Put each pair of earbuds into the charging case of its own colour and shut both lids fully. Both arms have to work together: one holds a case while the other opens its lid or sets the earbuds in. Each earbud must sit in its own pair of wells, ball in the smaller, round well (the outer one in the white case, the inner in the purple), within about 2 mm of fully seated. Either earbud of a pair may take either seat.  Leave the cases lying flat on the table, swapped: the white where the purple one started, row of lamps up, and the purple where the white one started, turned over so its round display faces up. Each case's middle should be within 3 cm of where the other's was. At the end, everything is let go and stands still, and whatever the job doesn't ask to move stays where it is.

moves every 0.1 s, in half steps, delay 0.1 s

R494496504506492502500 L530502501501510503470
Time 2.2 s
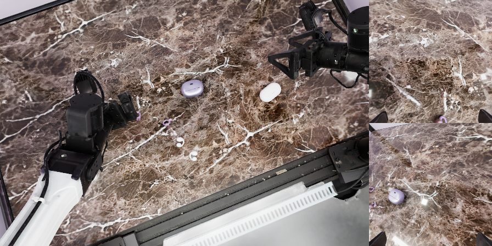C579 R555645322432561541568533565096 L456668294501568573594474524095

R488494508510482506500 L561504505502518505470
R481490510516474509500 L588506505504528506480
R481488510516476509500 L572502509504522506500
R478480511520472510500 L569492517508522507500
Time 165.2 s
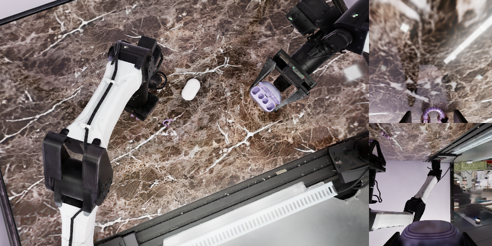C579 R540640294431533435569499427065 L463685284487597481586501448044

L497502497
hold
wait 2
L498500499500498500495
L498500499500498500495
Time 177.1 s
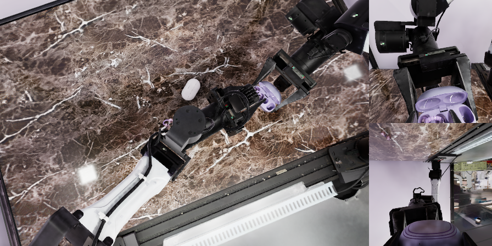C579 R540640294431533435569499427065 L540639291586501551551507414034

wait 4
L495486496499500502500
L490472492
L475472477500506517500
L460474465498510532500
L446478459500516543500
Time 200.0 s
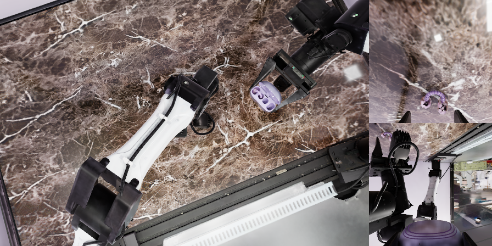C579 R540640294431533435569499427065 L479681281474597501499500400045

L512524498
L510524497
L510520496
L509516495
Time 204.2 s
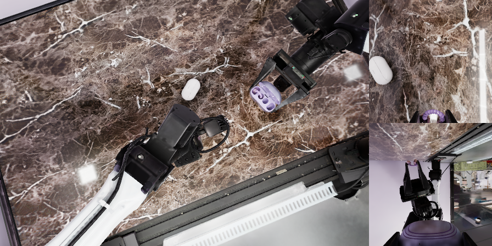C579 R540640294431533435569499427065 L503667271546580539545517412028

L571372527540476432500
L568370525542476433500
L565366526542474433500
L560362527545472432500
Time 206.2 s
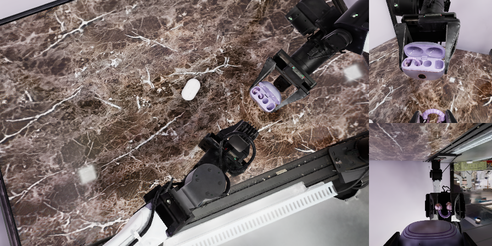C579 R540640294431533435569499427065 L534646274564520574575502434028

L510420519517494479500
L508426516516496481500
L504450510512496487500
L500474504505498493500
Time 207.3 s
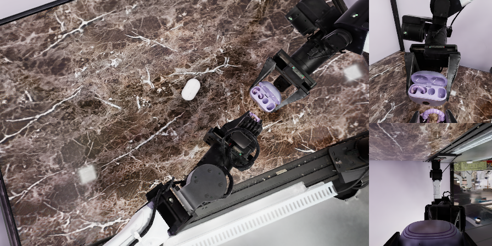C579 R540640294431533435569499427065 L537634278563507577577499437028

L542510536487494499500
L529530525485494505500
L524540520484496507500
L519540516486496507500
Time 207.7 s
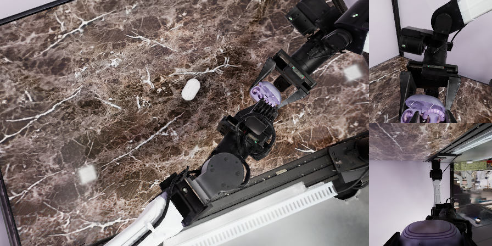C579 R540640294431533435569499427065 L543630283562505579579494439028

L520536519489496506500
L514540514491498507500
L510546508491498507500
L505544504493500508500
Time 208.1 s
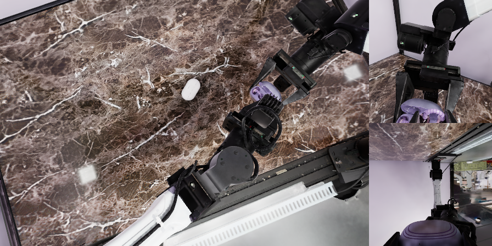C579 R540640294431533435569499427065 L545632285561507579580492440028

L505544504493500506500
L504542501495500507500
L504540501496500505500
L504534501
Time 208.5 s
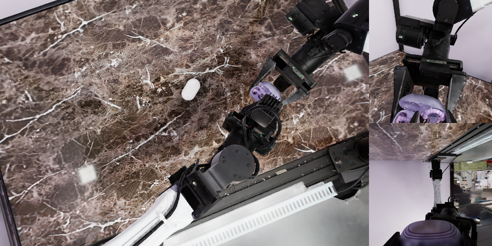C579 R540640294431533435569499427065 L546635285560509579580492440028

L502530501
L500528500
L500526500
L500528500496500505500
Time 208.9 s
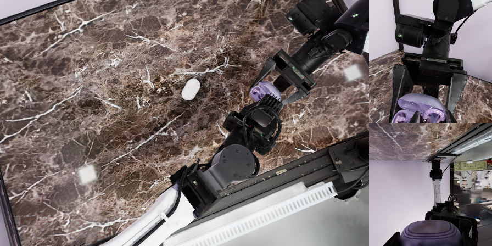C579 R540640294431533435569499427065 L546635286560509579580492440028

L500528500496500505500
L500526500496500505500
L499522497
L499516497
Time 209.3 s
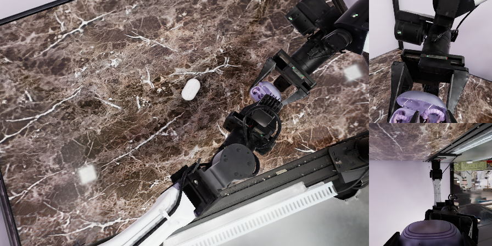C579 R540640294431533435569499427065 L546637286560510579580492440028

L497510497
L497510497
L497508497
L498506499
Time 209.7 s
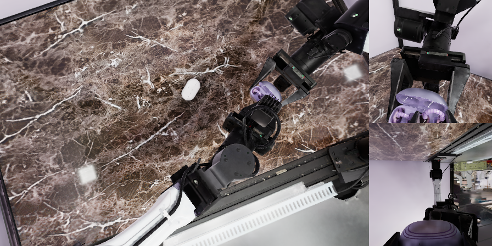C579 R540640294431533435569499427065 L546638286560511579580492440028

hold
hold
hold
L500500500500500500514
L500500500500500500506
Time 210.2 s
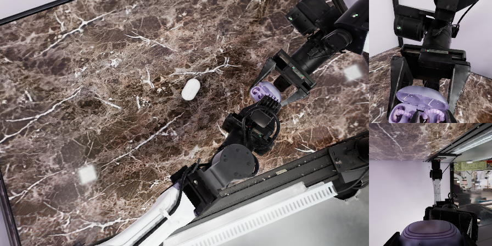C579 R540640294431533435569499427065 L546638285560511579580492440029

hold
L500500500500500500495
hold
hold
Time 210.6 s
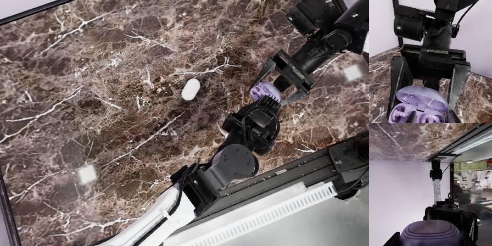C579 R540640294431533435569499427065 L546638285560511579580492440034

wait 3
L495488496499502502500
L488474493499504504500
L472484484495512513500
L460490482493518519500
L453494479494524521500
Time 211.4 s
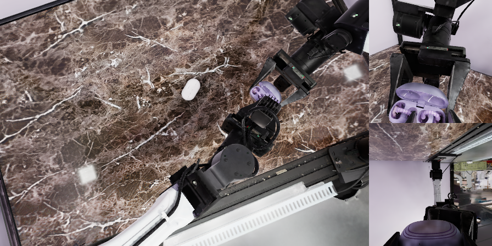C579 R540640294431533435569499427065 L545639284561515578579493439034

L461492489496518516500
L468496489498518516500
L476498486498518514500
L474496483498518514500
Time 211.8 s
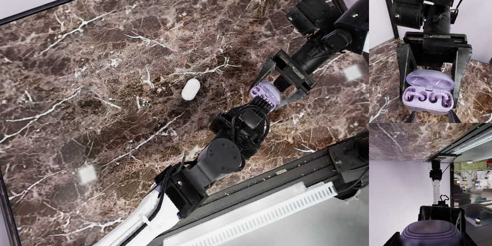C579 R540640294431533435569499427065 L539641282565523573575496434034

L470488488499516513500
L472482489501516509500
L474482490501516509500
L475486488501514509500
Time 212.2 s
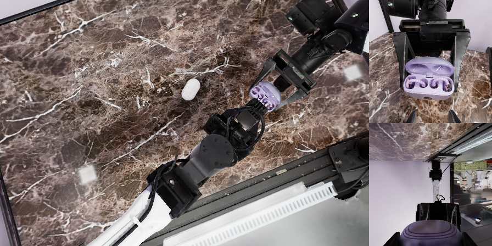C579 R540640294431533435569499427065 L536643280568528568571498430034

L478486489501512509500
L484482491502510505500
L487478495503508503500
L488476497504506501500
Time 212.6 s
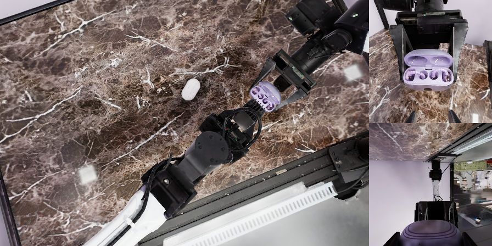C579 R540640294431533435569499427065 L534644279569532565568500427034

L487474499504504500500
L487472499505504498500
L488472502505502498500
L494480500
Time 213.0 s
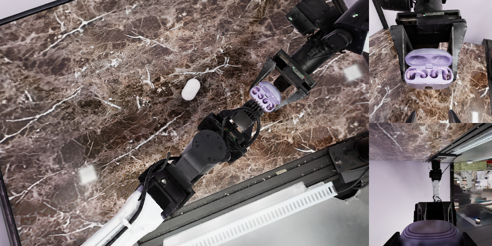C579 R540640294431533435569499427065 L533643279570532564567500426034

L499496497
L503506499
L502508501
L502506501
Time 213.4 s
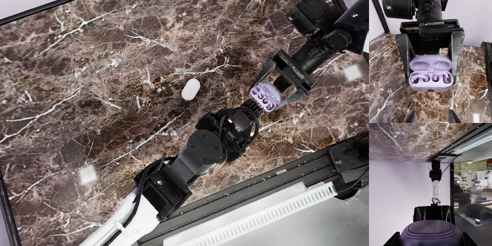C579 R540640294431533435569499427065 L533641279571531564567501426034

L502504501
L502504501
L502504501
L502504501
L502504501
L502504501
L502504501
L502504501
L502504501
L501504503
L501504503
L501504503
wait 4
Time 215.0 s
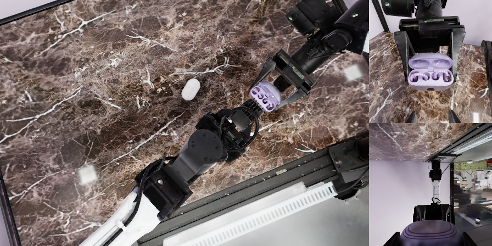C579 R540640294431533435569499427065 L533642279570532564567501426034

L499496502
L500496500
L501494503490492492540
L504492501478486485540
L503490503467478480531
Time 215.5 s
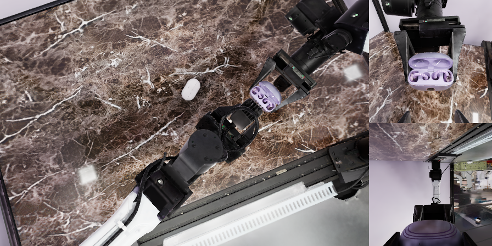C579 R540640294431533435569499427065 L533642279570532564568499426060

L504488506461474478506
L507482505460472475500
L508486501458472475500
L506492500456472476500
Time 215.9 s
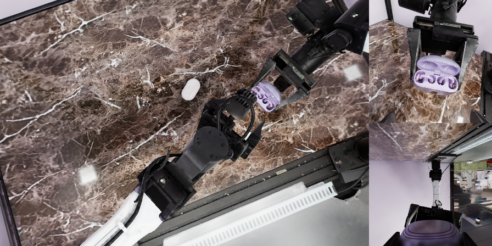C579 R540640294431533435569499427065 L534640279566535566574481436078

L504494500454472475500
L504494500454472475500
L503494499455472478500
L505492498455472478500
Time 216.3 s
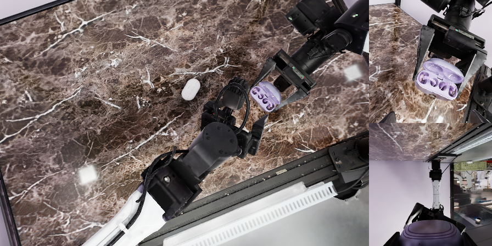C579 R540640294431533435569499427065 L535638279562541567578460452078

L505492498455472478500
L504494495455472478500
L504496495455472478500
L504498495453472477500
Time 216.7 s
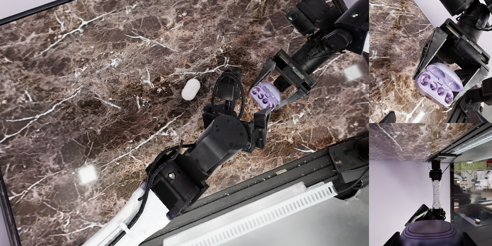C579 R540640294431533435569499427065 L537635280558547566577443472078

L504496495453472477500
L504496495453472477500
L502496494455472478500
L503496493455472478500
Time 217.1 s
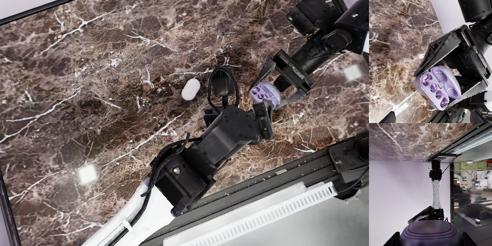C579 R540640294431533435569499427065 L538633281555553564572431495078

L503498493453472477500
L502498494453474477500
L502498494453474477500
L504500495453474477500
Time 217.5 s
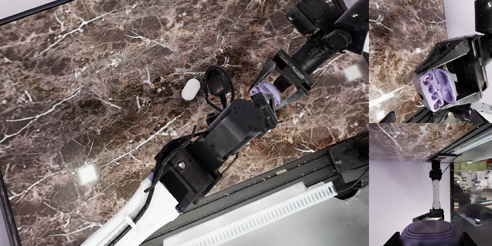C579 R540640294431533435569499427065 L540631282553559561563425518078

L504500495453474477500
L513506510461480489500
L519510518470488499500
L523514524479494504500
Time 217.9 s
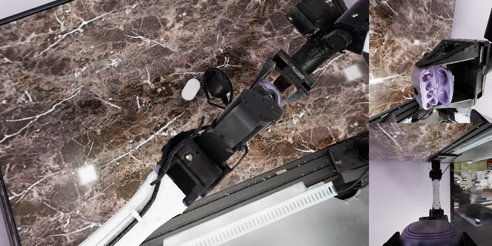C579 R540640294431533435569499427065 L543629283553564555553424538078

L517520517482496508500
L503516508485498509500
L499512504491498507500
L496510500494500504500
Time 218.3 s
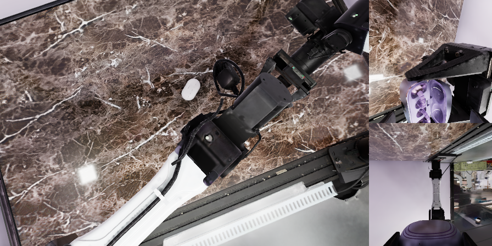C579 R540640294431533435569499427065 L548632287550569552553428544078

L497510501
L500514504
L502518505
L503516508
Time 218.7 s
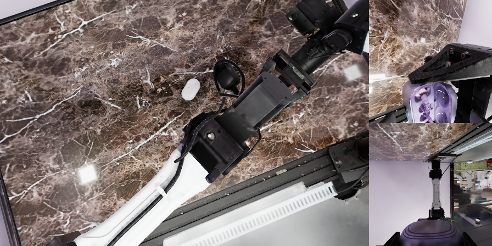C579 R540640294431533435569499427065 L548634287549570551554429545078

L503508508
L502502505
L500498504
L500494504
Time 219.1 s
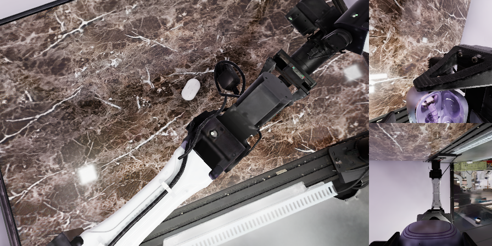C579 R540640294431533435569499427065 L548636287549571550555430546078

L500494504
L499494504
L499494504
L499494504
L499496504
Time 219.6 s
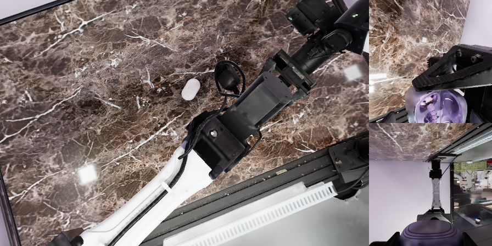C579 R540640294431533435569499427065 L548636287549571550555430546078

L499496504
L501496503
L502494501
L502496501
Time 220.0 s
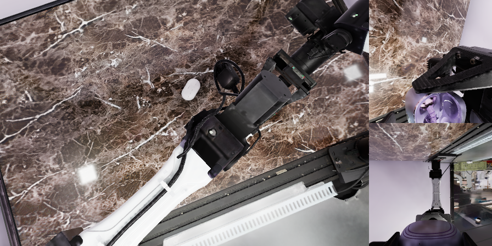C579 R540640294431533435569499427065 L548636288549571550554430546078

hold
L499504497
hold
hold
L499504497
L499504497
hold
L499504497
L499504497
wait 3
L487506488503500497500
L477510478507500492500
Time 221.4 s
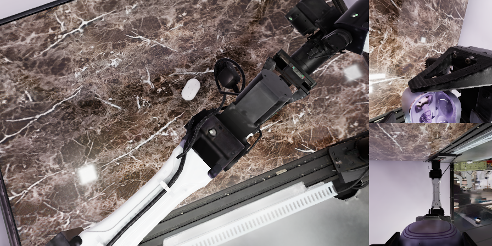C579 R540640294431533435569499427065 L548636288550570551554429546078

L465508469512500487500
L460484466516500483500
R499496502 L456490465513500484500
R501496503 L459502468513500484500
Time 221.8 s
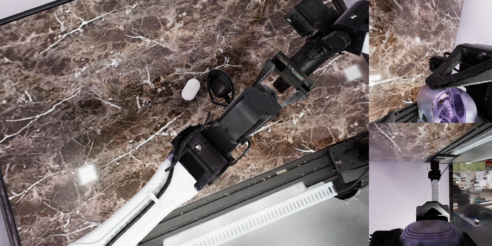C579 R540640293432533434569499428065 L545638284554564554549423541079

L476500486520488482500
L486500497522474483500
L500488511529464482500
L502486516531456482500
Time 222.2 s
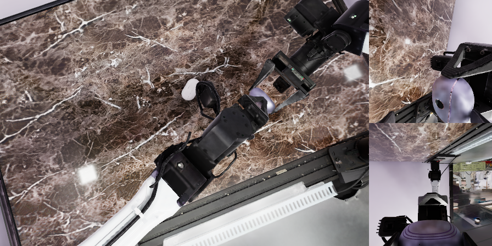C579 R540640293432533435569499428065 L542639282557555562541416536079

L502482516532452480500
R499496497 L501480518534450479500
L502480522535450477500
L501482524535448477500
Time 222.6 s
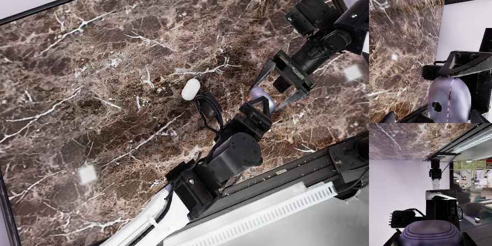C579 R540639294432532434569499428065 L543639284547541578529409531079

L499482523535448477500
L497476523536446476500
L496476520536448476500
L495472517536448474500
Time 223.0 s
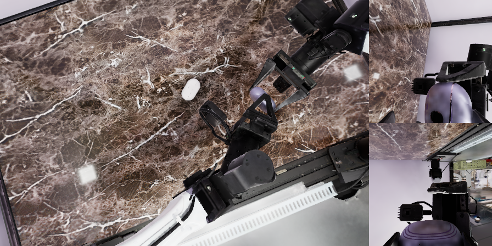C579 R540639293432532434569499428065 L545639287532526591516404522079

L495468517536448474500
L495466517538446476500
L496464516538446476500
L496462511537448478500
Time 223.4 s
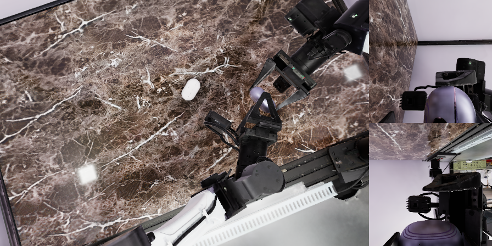C579 R540639294432532434569499428065 L547639291513508599503400508079

L492464503526462483500
L489466496517474490500
L489468491509486493500
L497470492506492496500
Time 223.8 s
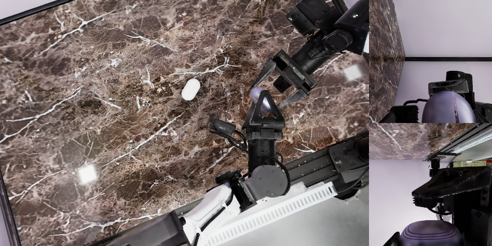C579 R540639294432532435569499428065 L545637294496496600495400496079

L505478493
L507482492
L509486493
L507494494
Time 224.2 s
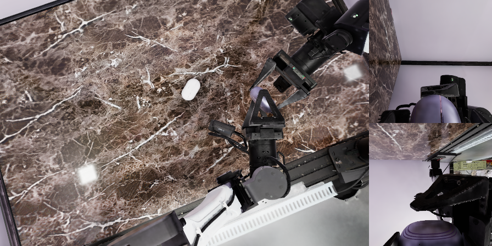C579 R540639294432532435569499428065 L545634293492494600494400494079

L503498497
hold
hold
hold
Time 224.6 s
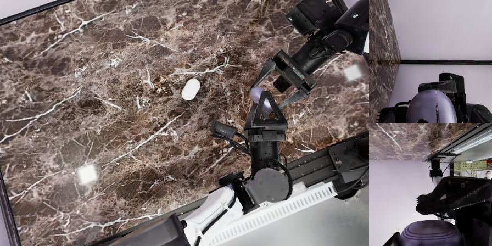C579 R540639294432533435569499427065 L545634293493494600494400494079

L499500502500500500495
L499500502500500500495
L499500502500500500494
L499500502500500500494
L499500502500500500494
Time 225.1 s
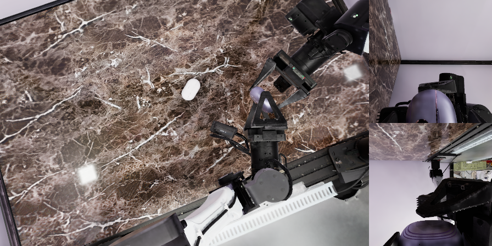C579 R540639294432533435569499427065 L545634293493494600494400494073

L499500502500500500494
L499500502500500500494
L499500502500500500494
L499500502500500500494
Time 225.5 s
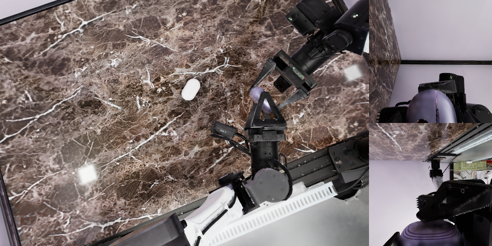C579 R540639294432533435569499427065 L545634293493494600494400494064

L499500502500500500494
L499500502500500500494
L502500501500500500494
L502500501500500500494
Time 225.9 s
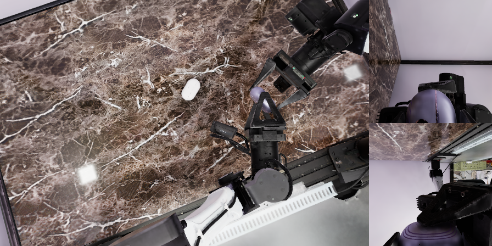C579 R540639294432533435569499427065 L545634293493494600494400493056

L502500501500500500494
L500502500500500500494
L500500500501500498494
L500498500501500498494
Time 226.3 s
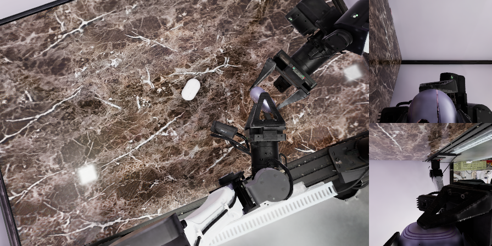C579 R540639294432532435569499427065 L545634293493494600495400494049

L500496500501500498494
L500498500501500498495
L500496500501500498495
L500496500501500498507
